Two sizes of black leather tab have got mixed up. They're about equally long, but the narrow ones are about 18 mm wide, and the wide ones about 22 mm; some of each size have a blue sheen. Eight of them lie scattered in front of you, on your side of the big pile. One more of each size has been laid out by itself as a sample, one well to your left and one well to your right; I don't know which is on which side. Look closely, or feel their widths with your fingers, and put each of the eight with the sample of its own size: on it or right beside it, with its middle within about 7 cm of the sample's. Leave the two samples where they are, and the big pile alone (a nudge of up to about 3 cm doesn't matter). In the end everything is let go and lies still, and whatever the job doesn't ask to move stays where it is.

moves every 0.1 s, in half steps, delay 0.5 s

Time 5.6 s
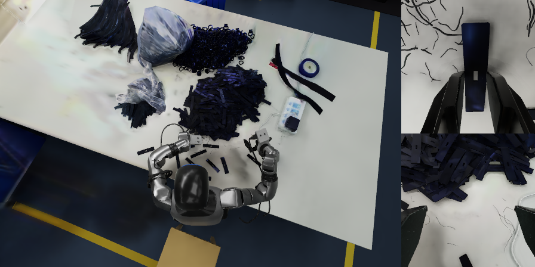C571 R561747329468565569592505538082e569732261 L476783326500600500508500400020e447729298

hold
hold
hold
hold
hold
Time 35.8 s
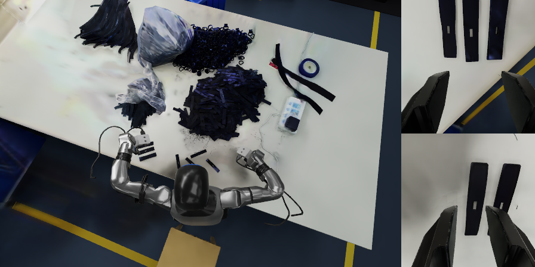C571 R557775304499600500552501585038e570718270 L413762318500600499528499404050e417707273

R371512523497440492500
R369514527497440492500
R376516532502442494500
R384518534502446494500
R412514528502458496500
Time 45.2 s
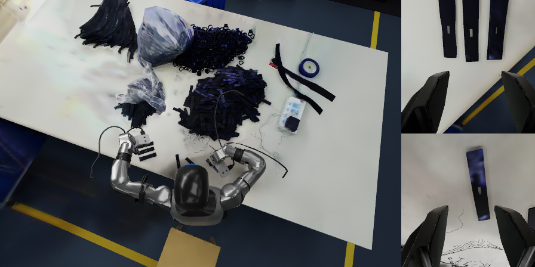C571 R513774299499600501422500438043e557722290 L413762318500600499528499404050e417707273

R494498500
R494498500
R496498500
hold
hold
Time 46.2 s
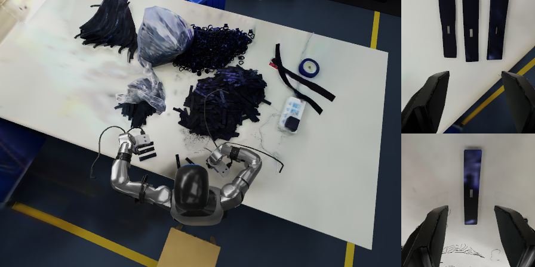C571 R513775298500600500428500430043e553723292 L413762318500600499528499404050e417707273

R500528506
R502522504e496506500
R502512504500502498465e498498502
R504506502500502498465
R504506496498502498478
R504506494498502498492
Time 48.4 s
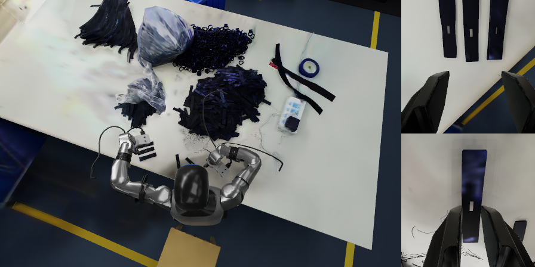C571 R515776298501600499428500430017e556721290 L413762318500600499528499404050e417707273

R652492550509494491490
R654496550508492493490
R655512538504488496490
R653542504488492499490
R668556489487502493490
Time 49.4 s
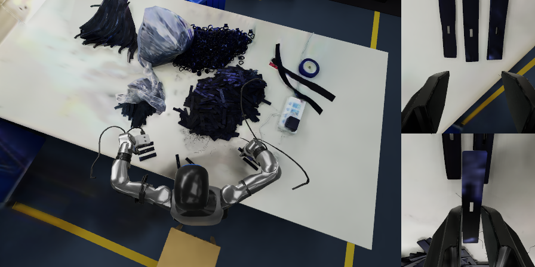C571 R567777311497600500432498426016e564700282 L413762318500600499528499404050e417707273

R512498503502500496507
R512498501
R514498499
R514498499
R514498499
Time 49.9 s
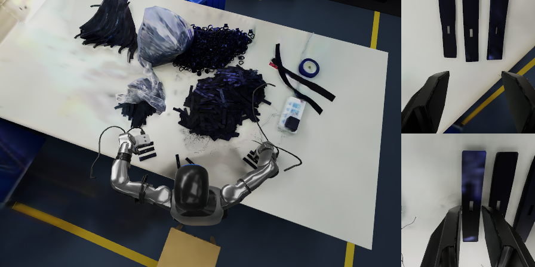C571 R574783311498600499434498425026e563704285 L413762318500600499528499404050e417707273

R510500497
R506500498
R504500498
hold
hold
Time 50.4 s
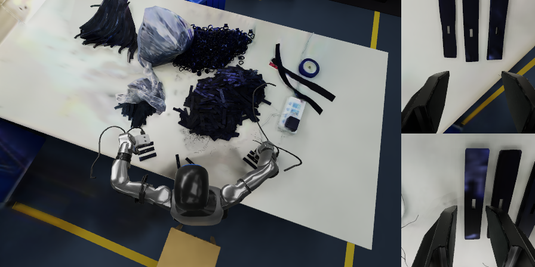C571 R575783311499600500434499425026e563704285 L413762318500600499528499404050e417707273

hold
hold
R480478497
R458456495
R409452484498500500517
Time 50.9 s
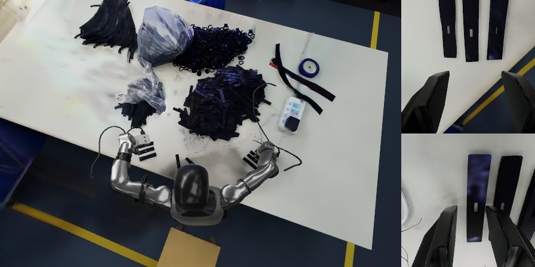C571 R575783311500600500434500425026e563702284 L413762318500600499528499404050e417707273

R368466473494500500517
R341480467492500503510
R333486467492500503500
R330490469494500502500
R328490471496500504500
R326494472496502506500
R328496471496504506500
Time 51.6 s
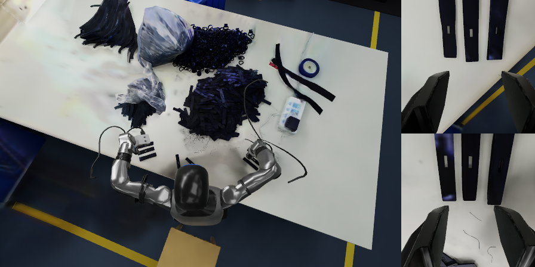C571 R557774310501600502433503426043e561695284 L413762318500600499528499404050e417707273

R326500474496504506500
R328502477498506506500
R334502479499506508500
R347502484501508508500
R381500488498508506500
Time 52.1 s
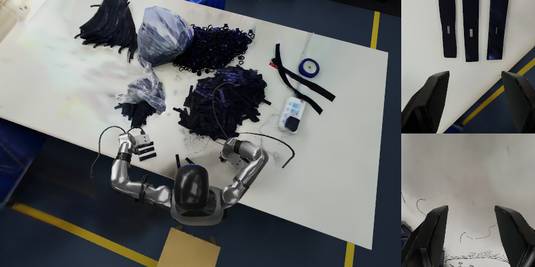C571 R518774305503600500436502424043e544695296 L413762318500600499528499404050e417707273

R413498490498506506500
R454494495498506506500
R474492494
R485492493
R485494493
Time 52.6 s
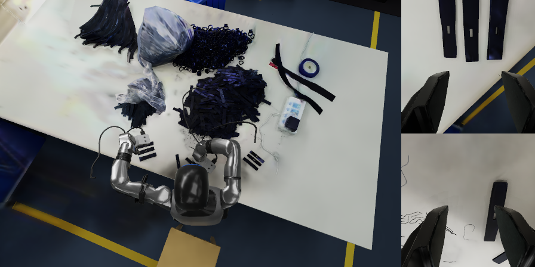C571 R488776301502600501435502424043e523700302 L413762318500600499528499404050e417707273

R487494491
R487494491
R489494493
R494496494
R498498496
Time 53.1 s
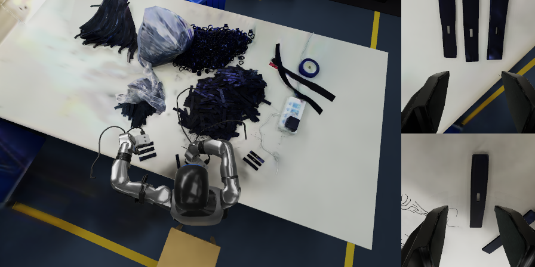C571 R486776302502600501433502426043e518701302 L413762318500600499528499404050e417707273

hold
hold
hold
hold
R498518498
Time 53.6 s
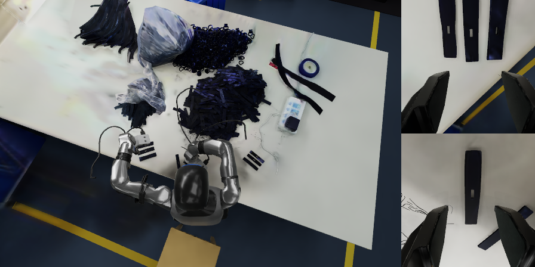C571 R484775301500600500433500426043e518701302 L413762318500600499528499404050e417707273

R496536498
R498546500
R500542506
R502532506
R502524506
R504516506502500498464
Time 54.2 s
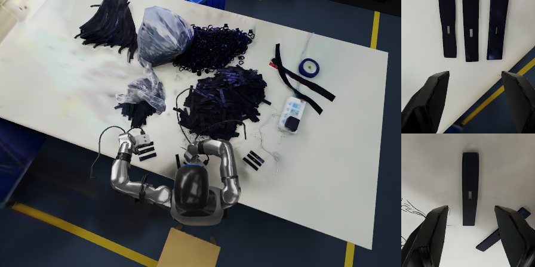C571 R483778300500600499433499425043e518702302 L413762318500600499528499404050e417707273

R504510504502498498464
R504508500500498498478
R502506496500498498492
R502506496500498498492
R502506496500500500492
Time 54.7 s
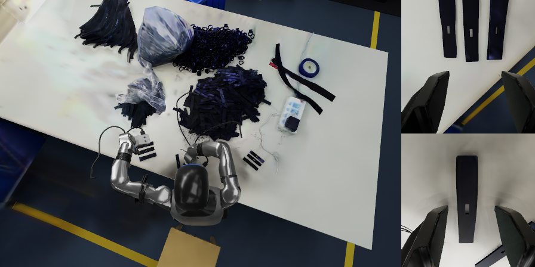C571 R483783300500600500433500426030e516707302 L413762318500600499528499404050e417707273

R504476498
R504444498
R502450496
R499478490
R499498492
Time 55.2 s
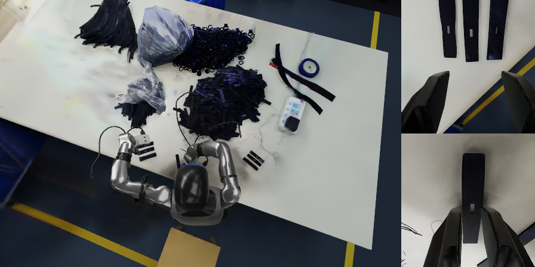C571 R483783301500600501433501425016e516706302 L413762318500600499528499404050e417707273

hold
hold
hold
hold
R532498502
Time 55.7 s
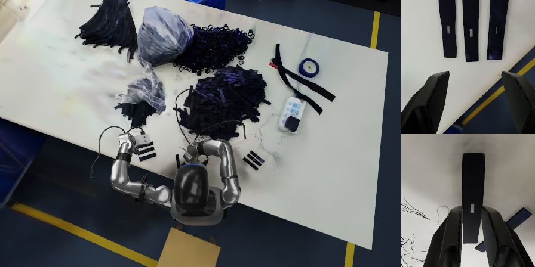C571 R483776300500600501434500425016e518702302 L413762318500600499528499404050e417707273

R562494504
R611492507
R638496499498494498490
R656498498498492498490
R658500495498490496490
R660502497498490496490
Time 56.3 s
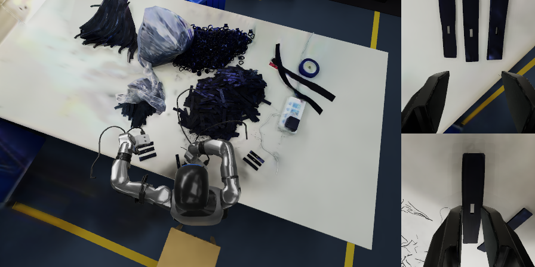C571 R490775302499600501431500427016e527700301 L413762318500600499528499404050e417707273

R660504497498490494490
R660510499498490494490
R662512501498490494490
R663516503498492494490
R663520507499492492490
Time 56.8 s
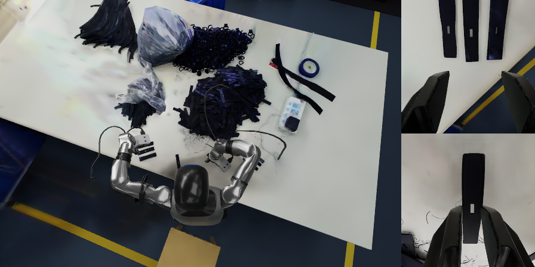C571 R520773304497600501430499428016e549697294 L413762318500600499528499404050e417707273

R641530505498492494490
R622538500498492494490
R584542492496496494490
R555540488496498496490
R527526488496498496514
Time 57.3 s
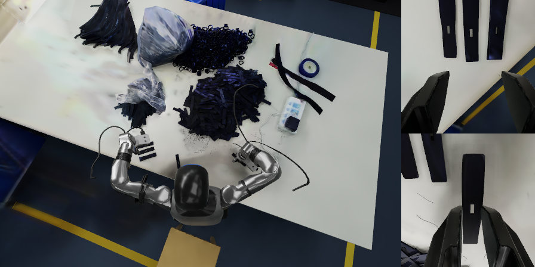C571 R556775306498600501432499427016e565697280 L413762318500600499528499404050e417707273

R516510493498500498510
R509504491498500498506
R509504491
R509504489
R509504489
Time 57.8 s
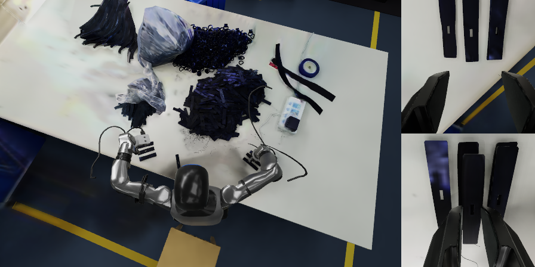C571 R569781307499600501434500425023e565699280 L413762318500600499528499404050e417707273

R509504491
R508504493
R504502496
hold
hold
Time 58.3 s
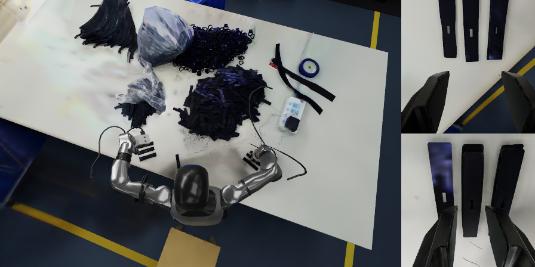C571 R569781306499600501434500425026e565699281 L413762318500600499528499404050e417707273

hold
hold
R478478499500506500500
R456458501500512500500
R408454496498520500518
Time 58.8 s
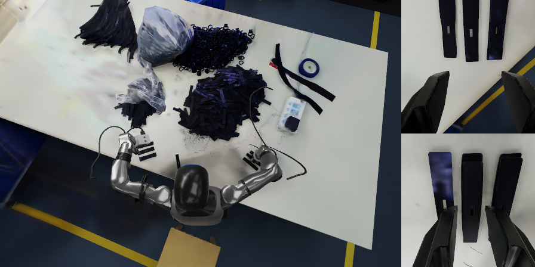C571 R570782306499600500433500425026e565699280 L413762318500600499528499404050e417707273

R369464489496524502518
R341474485496528502510
R333480483496528504500
R329486483494530504500
R329488487496530506500
R329492489498532506500e426518563
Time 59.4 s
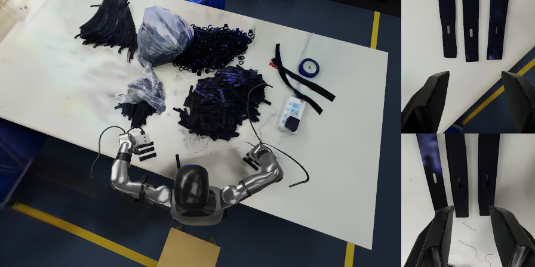C571 R555774306502600502425503433043e561695283 L413762318500600499528499404050e417707273

R331494491498534506500e416524558
R329494491498536506500
R329494495500534504500
R336498499500538504500
R336498501500536504500
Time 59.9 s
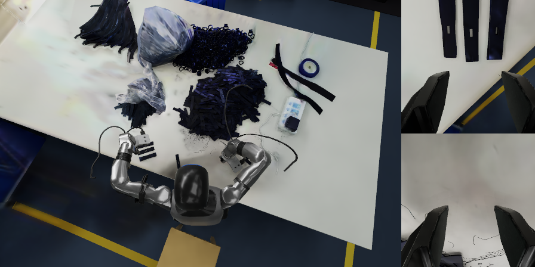C571 R523773305503600501416503446043e549695293 L413762318500600499528499404050e417707273

R340498503500536506500e388548497
R350500504500534506500e393554483
R386496506500528506500
R418492507500522506500
R458490509498514506500
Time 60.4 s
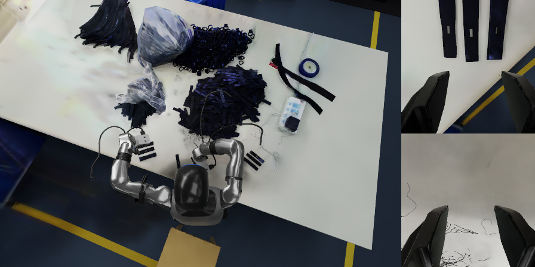C571 R484775302504600500406504465043e523703301 L413762318500600499528499404050e417707273

R478492499496508504500
R490492497496504504500
R489494493
R489494493
R489494493
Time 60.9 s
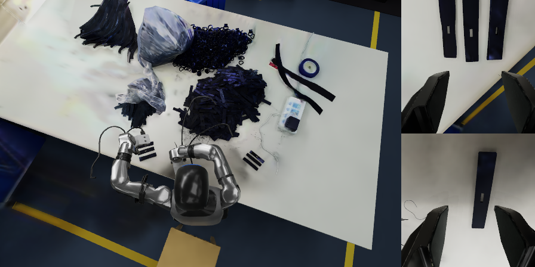C571 R466777303503600501402503478043e508710299 L413762318500600499528499404050e417707273

R492494495
R496496496
hold
hold
hold
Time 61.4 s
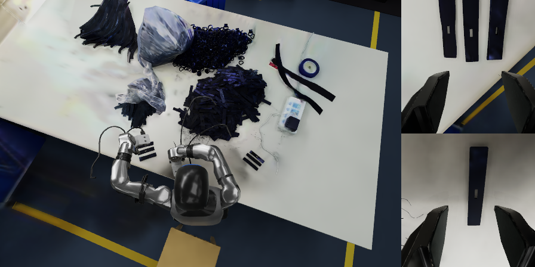C571 R465776303502600501402502480043e507711299 L413762318500600499528499404050e417707273

hold
hold
hold
hold
R498518500
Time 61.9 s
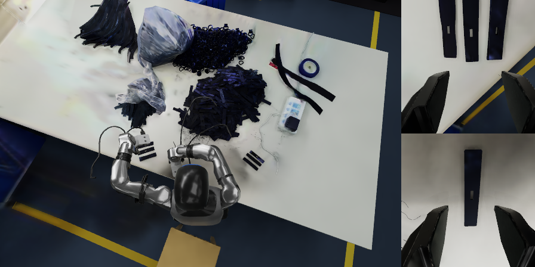C571 R464776302501600499402501480043e506712298 L413762318500600499528499404050e417707273

R496534498
R498544502
R500542504
R502532506
R504526506
R504516504504500498465
R504512502502498498465
R502508500502498498478
R504508500500498498492
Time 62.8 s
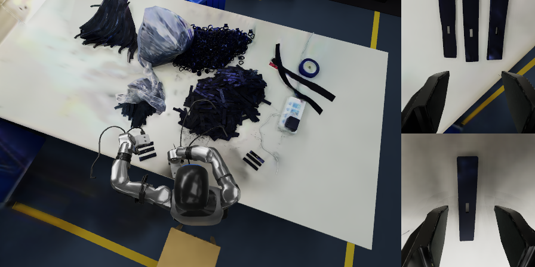C571 R463783302500600499402500481043e505715297 L413762318500600499528499404050e417707273

R504508498500500498492
R504508498500500498492
R504476498
R504444498
R502450496
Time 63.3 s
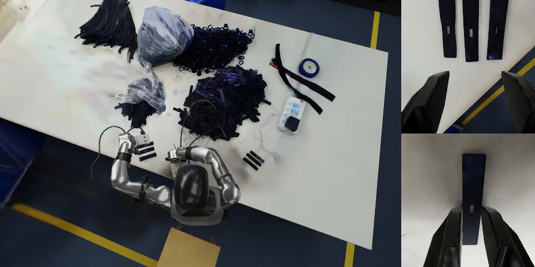C571 R463783303501600500402501481016e505715297 L413762318500600499528499404050e417707273

R497476492
R497496492
R500496498
hold
R532496498500494500490
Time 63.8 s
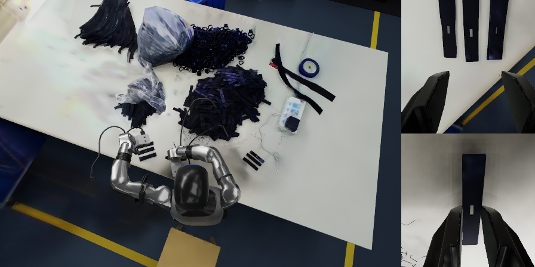C571 R464777303501600501402502481016e506713298 L413762318500600499528499404050e417707273

R562496500500488500490
R608494493500476500490
R635494487500468498490
R653494482500464498490
R653498476498462498490e631476487
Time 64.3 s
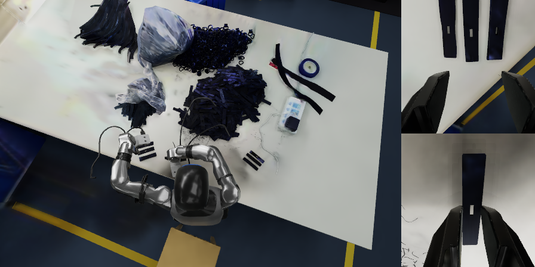C571 R467776303501600499402501480016e512709300 L413762318500600499528499404050e417707273

R653500478498460498490e632482471
R655500482500462498490
R655502478498458498490
R657506477496460496490
R661510479496460494490
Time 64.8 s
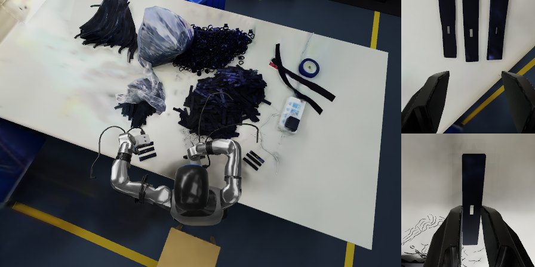C571 R495774304501600501406501467016e533703301 L413762318500600499528499404050e417707273

R663512481496462494490
R663516485498462494490
R666518491497464492490
R642526495499468492490
R624534492497470492490
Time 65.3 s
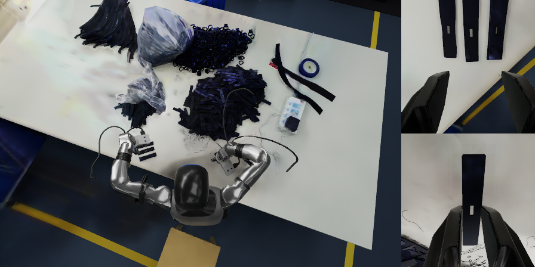C571 R528773302498600502415499447016e558698288 L413762318500600499528499404050e417707273

R582536493498478494490
R557540482494488494490
R532534472490496497514
R517516485496498496510
R511506489496498496506
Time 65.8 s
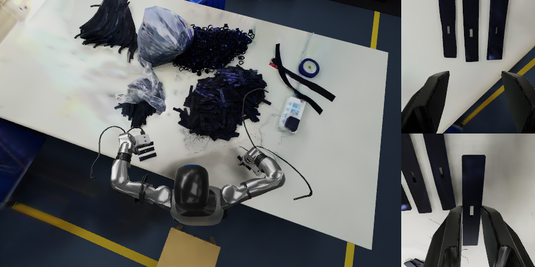C571 R558776301498600502429500429016e568698275 L413762318500600499528499404050e417707273

R509504489
R507504489
R509504491
R508504493
R506502496
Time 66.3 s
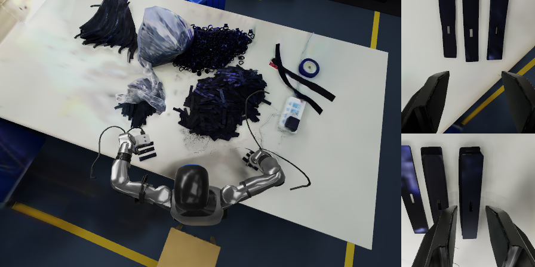C571 R564780300499600501433500425026e567697276 L413762318500600499528499404050e417707273

R502502496
hold
hold
hold
R502482498493500492500
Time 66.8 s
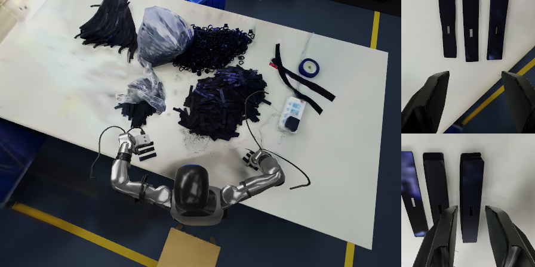C571 R565781300500600500434500425026e567697276 L413762318500600499528499404050e417707273

R504462500485500483500
R514440499476500474524
R525432490468502466524
R531448488474502472514
R535470490481504479500
R524490492489504489500
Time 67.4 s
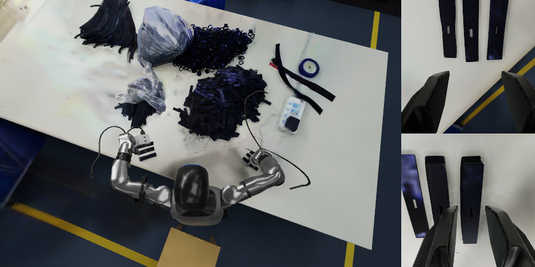C571 R566776300506600495434501425031e565695278 L413762318500600499528499404050e417707273

R512496499496502494500
R502496502
R500498502
hold
R500498504
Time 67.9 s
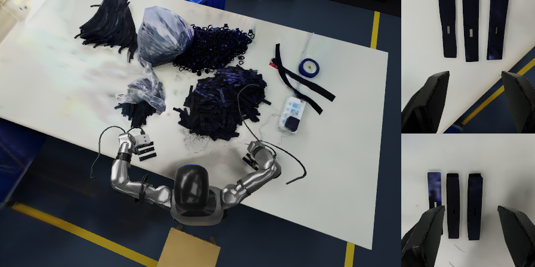C571 R571769298522595480434499425050e561691282 L413762318500600499528499404050e417707273

hold
hold
hold
hold
hold
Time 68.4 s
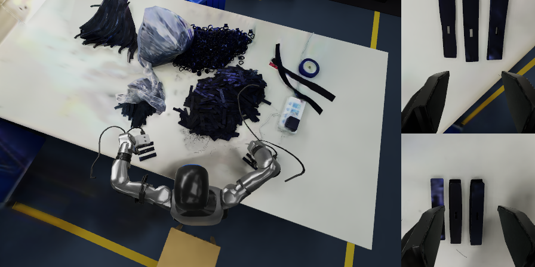C571 R571768299522595479434499425050e560691283 L413762318500600499528499404050e417707273

hold
hold
hold
hold
hold
